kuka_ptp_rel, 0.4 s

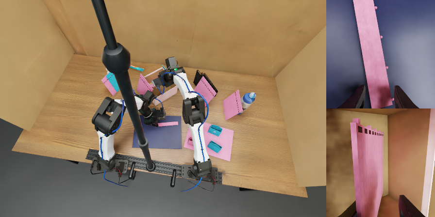R joints 21 142 130 -47 -18 -104, 550 9 110, 36 47 -81, 66 49 57, 35. L joints -26 114 66 -38 32 60, 276 11 22, -19 -50 -85, -98 1 21, 30. Camera -126 -47 1003, 46 2 -89, 8 -100 1

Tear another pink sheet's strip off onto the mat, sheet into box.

R: PTP_REL {A1 -0.87, A2 -12.24, A3 -14.49, A4 6.50, A5 -1.95, A6 3.21}
R: GRIP(36.3)
L: PTP_REL {A1 2.68, A2 -4.98, A3 0.82, A4 -3.03, A5 3.15, A6 2.80}
L: GRIP(30.1)
